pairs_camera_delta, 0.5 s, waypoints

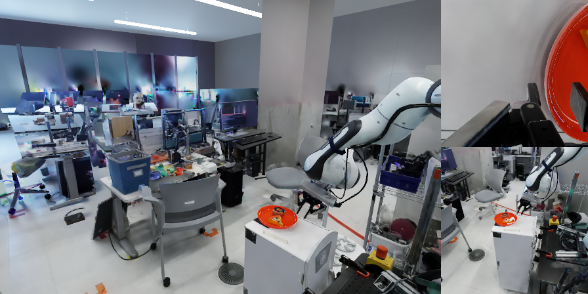R 353 287 1038, -30 85 43, -79 -48 40, 30. Camera 626, 0 -96 -27

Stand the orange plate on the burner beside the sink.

position x=-2 y=+5 z=+12 rotation rx=+0.1 ry=+0.1 rz=-1.0 grip=+1
